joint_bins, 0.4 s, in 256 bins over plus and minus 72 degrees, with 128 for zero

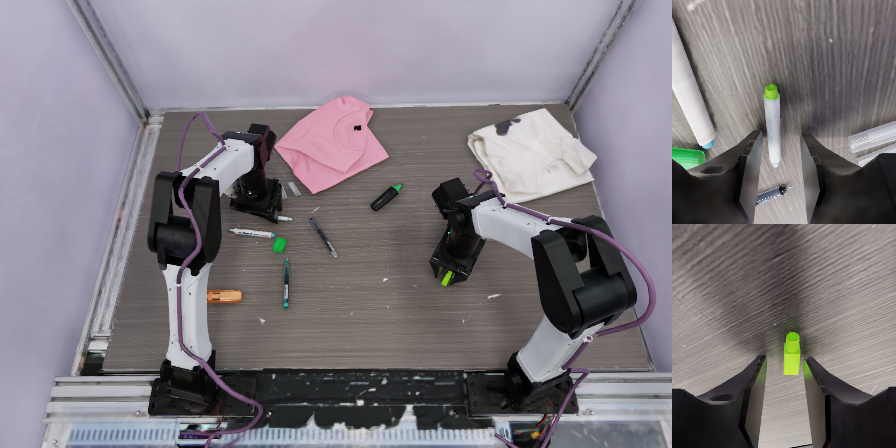R joints 21 98 55 -43 4 52, 248 -192 19, 9 -4 -100, -51 -86 -1, 30. L joints -12 127 96 -58 -5 -93, 412 194 15, 2 8 -100, 99 -15 1, 29. Camera -159 15 966, 49 3 -87, 0 -100 -3

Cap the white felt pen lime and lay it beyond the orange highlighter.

128 128 128 128 128 128 89 128 128 128 128 128 128 81
